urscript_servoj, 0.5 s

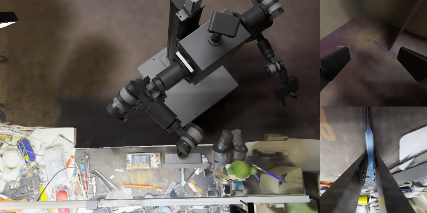R joints 71 68 103 85 145 -67 48, 446 -466 19, 27 -11 -96, 57 82 6, 10. L joints -79 -90 106 -102 19 44 -21, 578 396 -436, 76 -1 -65, -2 -100 -1, 86. Torso joints 342. Base. Head -52 25. Camera 329 -507 1181, -15 11 -98, 60 80 0
servoj([1.2343, 1.1787, 1.7991, 1.4794, 2.5253, -1.1674, 0.8442]) # right
rq_move(227) # right
servoj([-1.3783, -1.5670, 1.8480, -1.7828, 0.3359, 0.7679, -0.3721]) # left
rq_move(0) # left
set_torso([0.342])
set_base([0.000, 0.000, 0.0000])
set_head([-0.9071, 0.4355])

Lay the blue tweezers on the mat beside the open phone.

servoj([1.2372, 1.1348, 1.8460, 1.4223, 2.5076, -1.2421, 0.7202]) # right
rq_move(255) # right
set_base([0.000, 0.000, -0.0005])
